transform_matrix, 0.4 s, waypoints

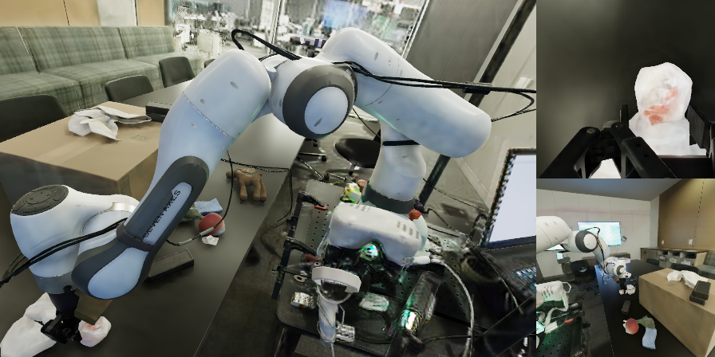R 572 428 32, 0 0 -100, -6 100 0, 56. Camera 199 652 664, 15 -83 -53, -95 -28 16
matrix: -0.998 -0.059 0.000 0.572 -0.059 0.998 -0.004 0.428 0.001 -0.004 -1.000 0.032; gripper: 0.056

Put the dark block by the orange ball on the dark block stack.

matrix: -0.994 -0.113 -0.001 0.567 -0.113 0.994 -0.003 0.420 0.001 -0.003 -1.000 0.077; gripper: 0.087
